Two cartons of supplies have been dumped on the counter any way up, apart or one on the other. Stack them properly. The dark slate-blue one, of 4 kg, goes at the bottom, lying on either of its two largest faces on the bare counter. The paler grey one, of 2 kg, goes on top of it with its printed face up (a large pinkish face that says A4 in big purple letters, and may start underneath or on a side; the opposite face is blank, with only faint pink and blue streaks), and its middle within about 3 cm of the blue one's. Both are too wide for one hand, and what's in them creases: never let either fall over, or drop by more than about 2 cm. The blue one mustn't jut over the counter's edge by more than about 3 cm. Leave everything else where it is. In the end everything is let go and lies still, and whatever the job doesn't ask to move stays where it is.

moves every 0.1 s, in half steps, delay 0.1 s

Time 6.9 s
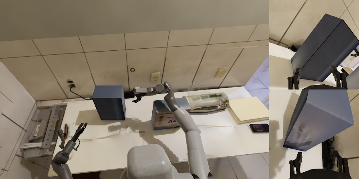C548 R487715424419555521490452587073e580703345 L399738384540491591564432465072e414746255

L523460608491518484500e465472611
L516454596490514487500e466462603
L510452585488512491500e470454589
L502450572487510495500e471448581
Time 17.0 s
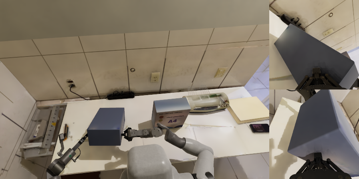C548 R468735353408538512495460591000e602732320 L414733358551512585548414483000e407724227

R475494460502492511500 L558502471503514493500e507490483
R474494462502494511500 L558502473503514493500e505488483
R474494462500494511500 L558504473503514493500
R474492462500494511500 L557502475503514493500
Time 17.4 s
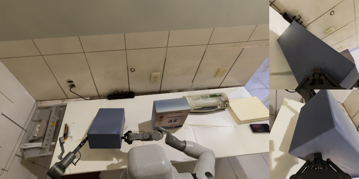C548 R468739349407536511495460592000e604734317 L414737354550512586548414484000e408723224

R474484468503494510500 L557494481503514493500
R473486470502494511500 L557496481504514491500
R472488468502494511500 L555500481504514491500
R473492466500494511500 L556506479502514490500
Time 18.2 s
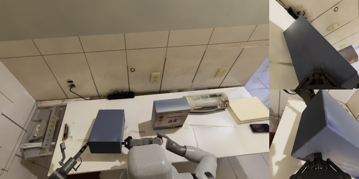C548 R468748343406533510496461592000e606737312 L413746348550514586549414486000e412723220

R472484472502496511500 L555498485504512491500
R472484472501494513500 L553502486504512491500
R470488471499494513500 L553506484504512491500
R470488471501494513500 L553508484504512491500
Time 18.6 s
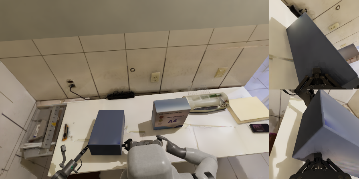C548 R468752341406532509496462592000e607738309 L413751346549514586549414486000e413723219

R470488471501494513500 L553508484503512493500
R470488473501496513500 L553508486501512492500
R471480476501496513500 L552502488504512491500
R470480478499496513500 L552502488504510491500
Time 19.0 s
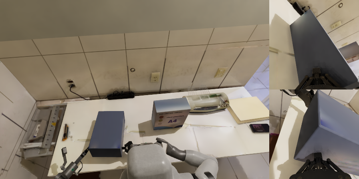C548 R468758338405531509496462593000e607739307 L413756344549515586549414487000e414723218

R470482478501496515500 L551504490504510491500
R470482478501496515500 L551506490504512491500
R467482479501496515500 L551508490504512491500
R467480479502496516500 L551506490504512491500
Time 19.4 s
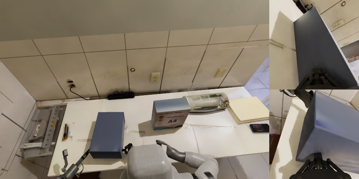C548 R468763337405530508496464593000e607740305 L413762342549516586549414488000e414724218

R467478479501496515500 L551506490504510491500
R467472481501494515500 L550502492504510491500e511512500
R470474484501496513500 L548498493504510491500
R473482485500498506500 L543506493499510491500
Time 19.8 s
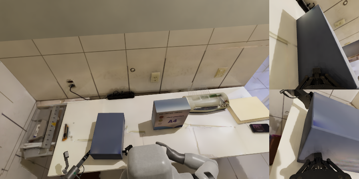C548 R468767336404528508497464593000e607741304 L413765341548516586549414488000e415725218

R477492487 L540514492496510494500
R479502488497498501500 L537520489493508495500
R482504491 L527518491494506498500
R485508494498498499500 L518518492494504498500
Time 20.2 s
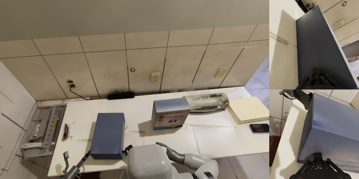C548 R468767336404527508497464593000e607741303 L413765341548515587548413488000e416726218

R486510497499500497500 L511516494496502500500
R490512498 L504516495
R490512498 L504510495
R500500500500500500500 L500500500500500500500
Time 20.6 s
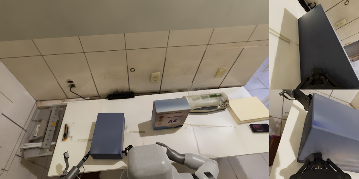C548 R468767335404527508497463593000e607741303 L413767340548516586549413490000e416726218

R500500500 L500500500
R491498495
R495496496
R496496494
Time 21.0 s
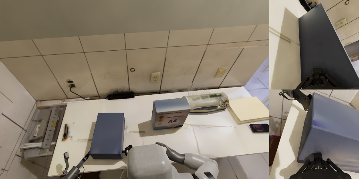C548 R468767336404528508497463593000e607741303 L413768340548517586549413490000e416726218

R498496495
R497496497
R508490497 L493492506
R519484496501498503500 L487484512499500502500
R526484499 L480480514
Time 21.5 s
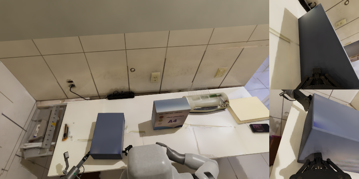C548 R468766335404527508497463593000e608741303 L412767341548517586549413490000e415726219

R530490501499498502500 L480480514500500504500
R529488498 L479482515
R530490501501500503500 L479480515500498504500
R520492499 L483486511
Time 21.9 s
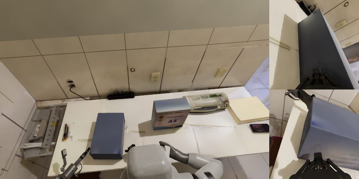C548 R474763335403525507497462593000e612738302 L409763344548518586551414490000e413725220

R521494502500498504500 L490484515502498507500
R523488501502496507500 L492482520503498510500
R529492503502496507500 L495476524505498510500
R529492503502496507500 L492478525504496512500
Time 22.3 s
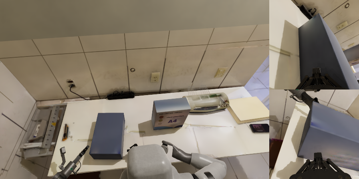C548 R477759335402520505497461592000e616735301 L407760347545519587555417489000e412725221

R530492505503498508500 L492478525502496511500
R528492505503498508500 L495478524503498510500
R522496504 L497482518503500508500
R522494504500498504500 L497484518503498510500
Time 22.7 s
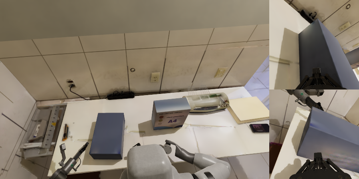C548 R482757335401514503497458591000e619733299 L406757351542520588561421489000e412726223

R525488501502494507500 L496482522502496511500
R528492505503496508500 L499478525502498511500
R528492505503498508500 L499480525502498511500
R528492505502496507500 L499478525505498510500
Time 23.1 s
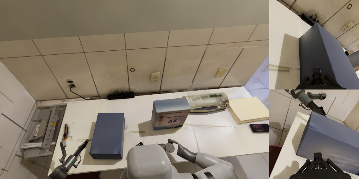C548 R487754335400508500496456590000e622730298 L406754356539523589566426489000e411727224

R528490505502496507500 L499478525505498510500
R521494506502498505500 L499486519501498509500
R522494504502498505500 L503486520501498509500
R525490503502496507500 L502484522503498510500
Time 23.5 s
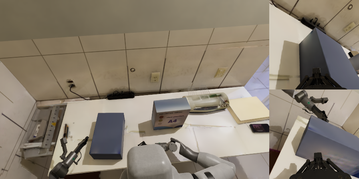C548 R491751336400503497497455589000e623729298 L406751359537523590571430489000e410727226

R528490505502496507500 L503480525505498510500
R528490505503498508500 L503482525502496511500
R528490505503498508500 L505482526502498511500
R528490505502496507500 L505482526503498510500
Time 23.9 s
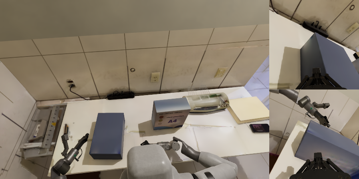C548 R496748336400495494497452588000e625727297 L407747365533524591576436490000e409728228

R521494506502496505500 L501488520502498507500e499510514
R521492506502498505500 L504486519503498510500
R524488505503498508500 L504484523503498510500
R526488504503496508500 L506482524503498510500
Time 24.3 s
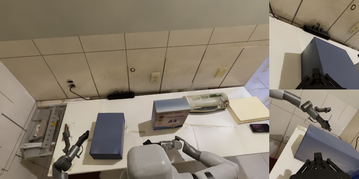C548 R501745336401490491497451587000e626726297 L407744369530525592581442490000e408730231

R526490506503496508500 L503482525502498511500
R528488506504496506500 L505482526502498511500
R528488506504496506500 L505482526502498511500
R521490506 L505486519502498507500
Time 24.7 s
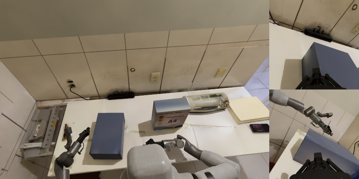C548 R506742336402484487497448586000e626725297 L408741374526526593585448491000e406730234

R519492505502498505500 L505486519503498508500
R525486503503496510500 L504486523503498510500
R526488506503496508500 L505484526502498511500
R525488503503496508500 L505482526502498511500
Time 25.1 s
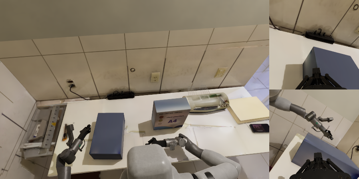C548 R509739337403479485498447585000e627724297 L409739378523526594588453491000e404730237

R526488504503498508500e500504494 L508482524502498511500
R526490504503498508500e499506491 L506482524502498511500
R519492505502498505500 L505486519503498508500
R509498504 L503494510
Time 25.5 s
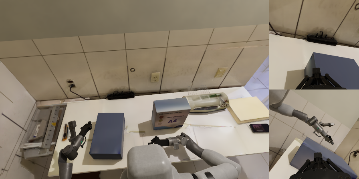C548 R514736337405473482500444583000e627724297 L410736383520526594591460492000e401729241

hold
hold
hold
R503502503e501500498
R509500514499506502500e501502492
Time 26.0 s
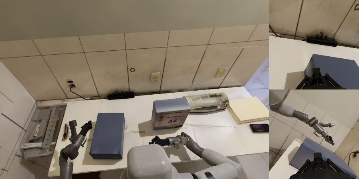C548 R515736338406473481500444583000e627724297 L410735384519525595592461492000e401729242

R516498530499514502500e504504484
R527500541499520502500e506506474
R540500552501524503500e507506466
R553502562502530501500e507506460
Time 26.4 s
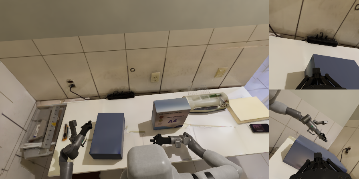C548 R519735344405471490509444582000e627725293 L410735384519525595592461492000e401729242

R566502568500534500500e509502454
R580504570500538500500e511500451
R595506571501540496500e510498446
R607506567502540494500e511494444
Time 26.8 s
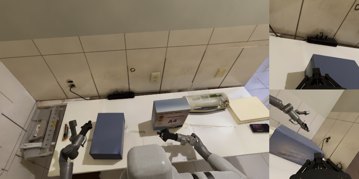C548 R533734358405470513529442576000e629725285 L410735384519525595592461492000e401729242

R619506564502542494500e511488444
R626506556503542493500e511484444
R632502547504542489500e510480446
R633496539505540487500e511476449
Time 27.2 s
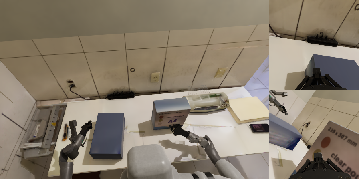C548 R558734371412473540547438563000e631723274 L410735384519525595592461492000e401729242

R631494532505536487500e509474454
R624490523505532487500e510472459
R615484515505530487500e508472462
R601482509505526487500e507472466
